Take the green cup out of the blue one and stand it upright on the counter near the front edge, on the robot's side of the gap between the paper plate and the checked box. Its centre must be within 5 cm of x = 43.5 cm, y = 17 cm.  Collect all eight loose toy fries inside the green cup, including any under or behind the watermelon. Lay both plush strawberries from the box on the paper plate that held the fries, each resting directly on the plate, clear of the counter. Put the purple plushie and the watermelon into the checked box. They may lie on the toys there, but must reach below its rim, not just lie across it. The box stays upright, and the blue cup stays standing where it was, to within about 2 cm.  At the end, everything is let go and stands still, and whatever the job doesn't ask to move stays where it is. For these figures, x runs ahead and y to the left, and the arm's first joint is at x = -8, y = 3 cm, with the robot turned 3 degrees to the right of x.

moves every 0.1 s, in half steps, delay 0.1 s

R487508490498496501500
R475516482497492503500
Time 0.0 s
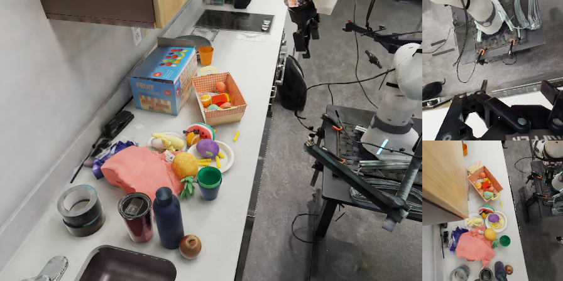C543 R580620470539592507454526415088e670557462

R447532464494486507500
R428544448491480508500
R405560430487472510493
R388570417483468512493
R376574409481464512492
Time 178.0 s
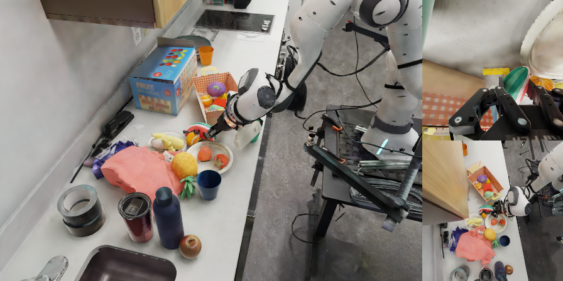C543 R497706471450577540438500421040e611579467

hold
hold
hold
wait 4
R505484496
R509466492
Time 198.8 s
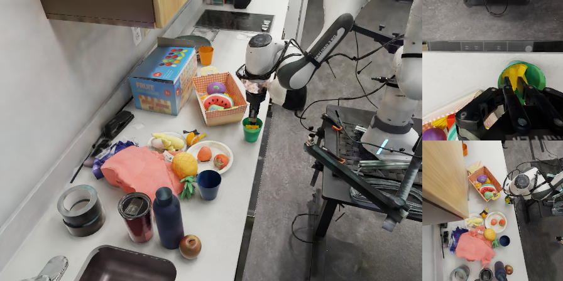C543 R541696475504599511476511404018e636563472

R467428464494472496507
R440446441491462495507
R403476415491454493510
R376504399489450489505
R351528420488442488511
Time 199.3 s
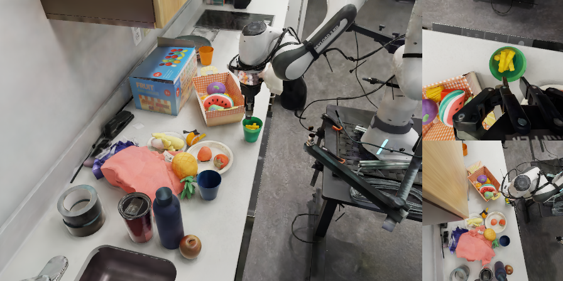C543 R532684468503599511494511401028e635564471

R334542452487436486507
R323548508489436485510
R320548551487440486505
R336548570488446488508
R354550576489450489500
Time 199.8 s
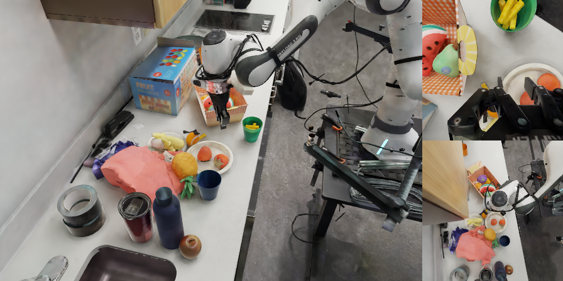C543 R507689464508599509532507405043e613578474

R391550555490454491507
R420548532491458493500
R448532511492470497500
R467514499493482499500
R477500492494490501500
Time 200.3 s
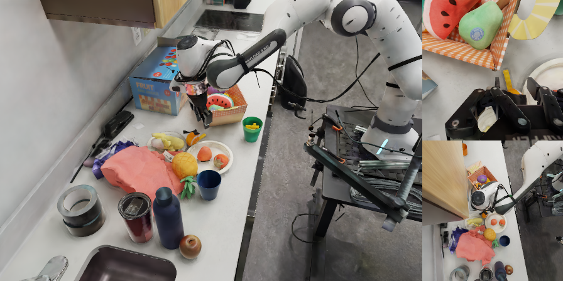C543 R492698475511599508553501415051e599595479

R483492492496492500500
R488492492496494500500
R488494492496494502500
R491498495496496502500
R495502498
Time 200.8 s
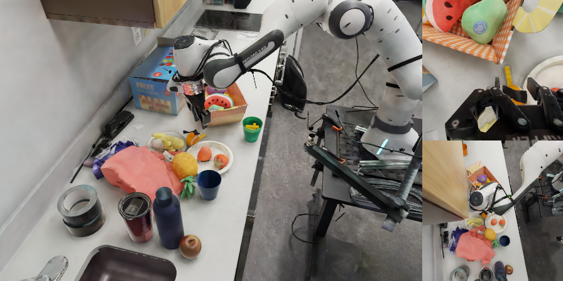C543 R490697474511599508555500417051e598597479

R497504499
hold
hold
hold
hold
